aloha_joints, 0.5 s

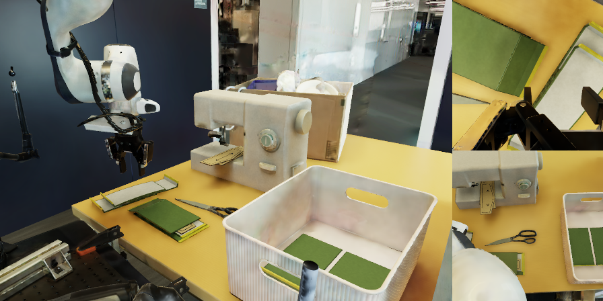R joints -6 27 36 -126 -29 146 21, 471 288 110, 1 1 -100, -51 86 1, 57. Camera 73 -566 493, 63 70 -33, 75 -66 0
[-0.113, 0.477, 0.634, -2.206, -0.510, 2.554, 0.362, 0.65]

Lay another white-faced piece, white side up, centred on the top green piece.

[-0.131, 0.495, 0.716, -2.225, -0.587, 2.529, 0.014, 0.64]
